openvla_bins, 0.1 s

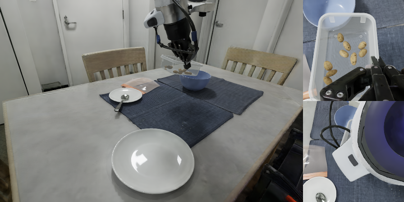R 127 -129 586, 35 67 66, 51 45 -73, 5. Camera 323, 5 -88 -47

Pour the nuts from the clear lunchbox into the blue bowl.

128 123 135 126 129 133 1
